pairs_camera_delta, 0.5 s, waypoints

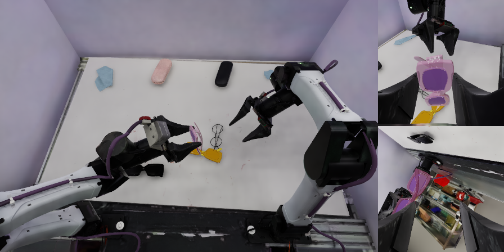R 161 13 664, -69 51 52, 64 76 12, 64. L 12 27 578, 92 -38 6, 37 82 -43, 47. Camera 778, 0 -49 -87

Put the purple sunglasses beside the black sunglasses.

R: position x=+92 y=+14 z=+10 rotation rx=+34.5 ry=+8.5 rz=-38.2 grip=-1 | L: position x=-72 y=+26 z=+94 rotation rx=-50.6 ry=-15.6 rz=-14.2 grip=-45
